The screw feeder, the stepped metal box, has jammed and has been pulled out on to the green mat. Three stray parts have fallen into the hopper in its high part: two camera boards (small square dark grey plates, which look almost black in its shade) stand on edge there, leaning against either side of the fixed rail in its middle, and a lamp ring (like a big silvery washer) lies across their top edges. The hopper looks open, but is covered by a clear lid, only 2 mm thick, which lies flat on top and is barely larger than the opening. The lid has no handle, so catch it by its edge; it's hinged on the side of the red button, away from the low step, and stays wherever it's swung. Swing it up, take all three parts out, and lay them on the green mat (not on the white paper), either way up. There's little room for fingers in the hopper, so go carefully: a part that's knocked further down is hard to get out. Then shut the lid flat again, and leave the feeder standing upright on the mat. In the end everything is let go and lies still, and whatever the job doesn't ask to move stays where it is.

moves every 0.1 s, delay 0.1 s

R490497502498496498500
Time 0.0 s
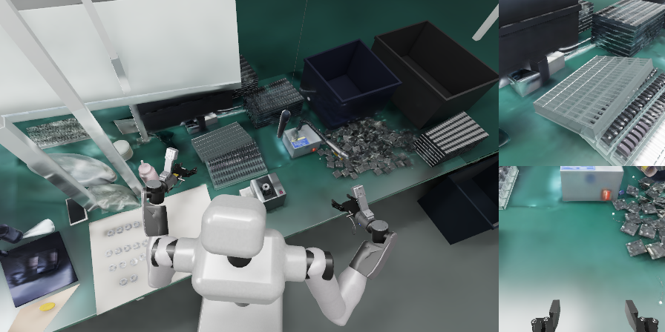C559 R607789380475560576595499532070e581771266 L430786422531556577593498463071e417779296

R480495505496492497500
R464490509493486494500e536478500
R454487511491482491500e548469507
R448488510489479489500
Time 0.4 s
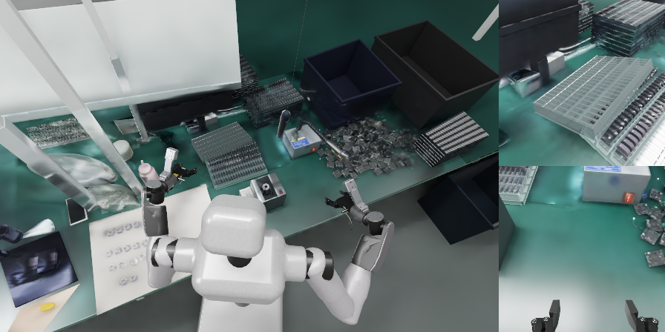C559 R596786383468566568589497545070e589766268 L430786422531556577593498463071e417779296

R447486512489478490500
R447483514490478490500e551455545
R448482515491478490500e548447554
R451485513491477488500
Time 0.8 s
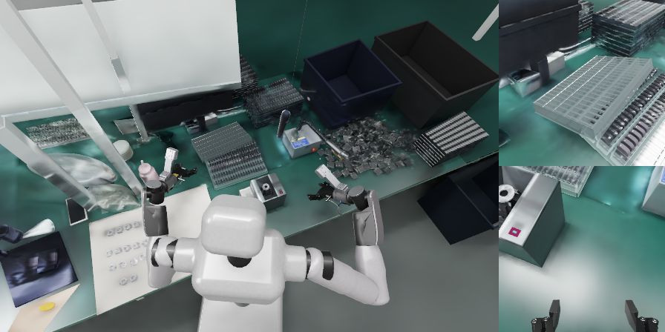C559 R573781387459580544571497571070e608751282 L430786422531556577593498463071e417779296

R454483515492477488500
R457482514495475488500e503470572
R457483515497472487500e498463572
R463486513500469487500e496456562
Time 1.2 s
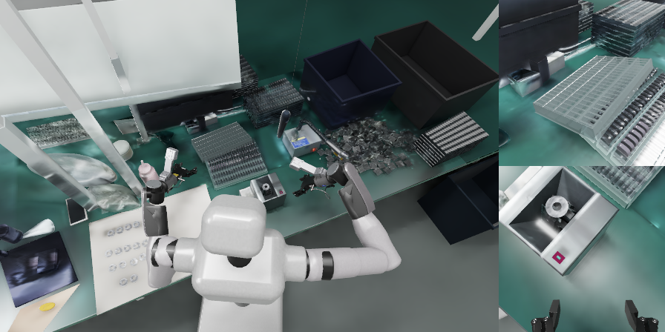C559 R555779390461590521545499590070e615737306 L430786422531556577593498463071e417779296

R470489510502468486500e494451554
R477492507503468487500e492452544
R482494506504470488500
R485496505504473489500
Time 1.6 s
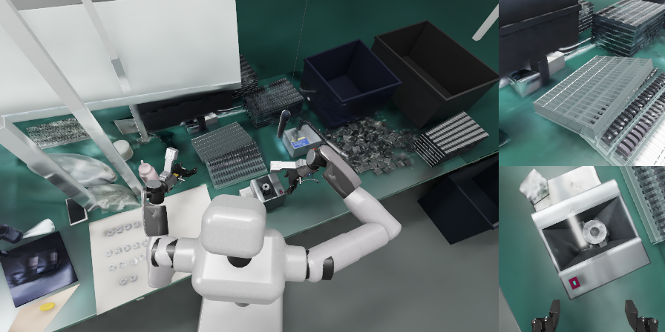C559 R543777391470595506501494600070e613721326 L430786422531556577593498463071e417779296

R483498504503473490500
R483498503503473491500
R483498503503473491500
R483499502503473490500
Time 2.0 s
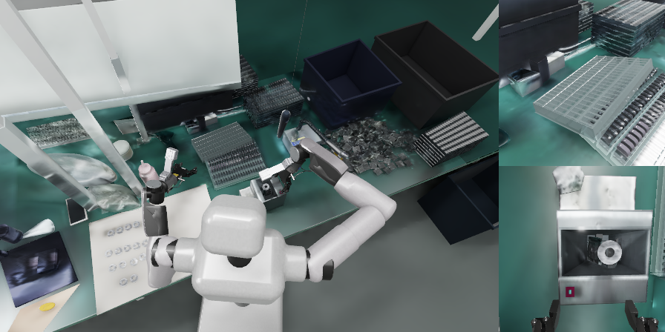C559 R536777392482598500460493591070e606709337 L430786422531556577593498463071e417779296

R482500502503473490500
R483500502503473491500
R484501502503473491500e472475519
R487502502502472493500e475480515
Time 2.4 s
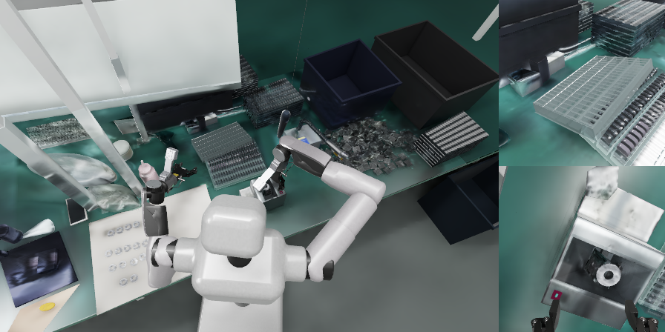C559 R529778392495600499427497568070e596700346 L430786422531556577593498463071e417779296

R489501503501472495500
R492503504501473496500
R492504502501472497500
R493505501500472498500e485489506
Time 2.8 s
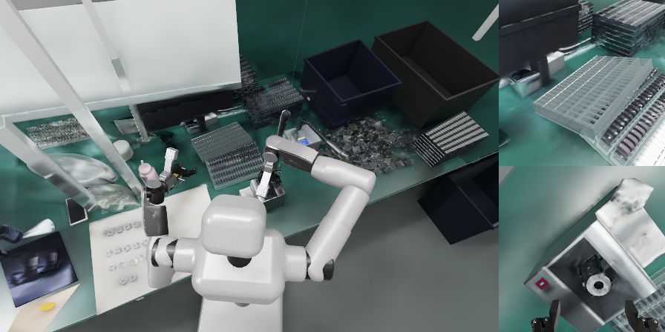C559 R525779393502600501405502531070e588695351 L430786422531556577593498463071e417779296

R492506501499472498500e484487506
R495503504500473497500
R494504503500474498500
R494504502500478498500
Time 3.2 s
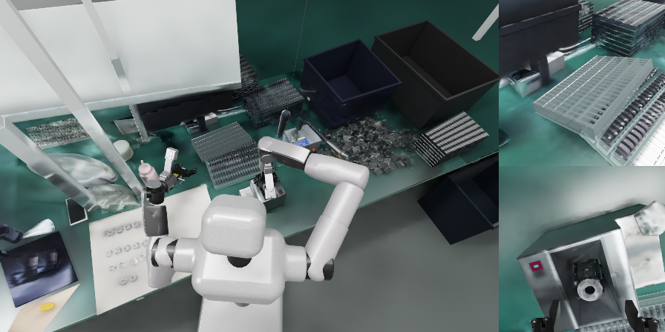C559 R522781394505600501401505489070e583692354 L430786422531556577593498463071e417779296

R494503500500482499500e488489503
R495502501500487500500e488484501
R500500503501492498500
R500500502501496499500
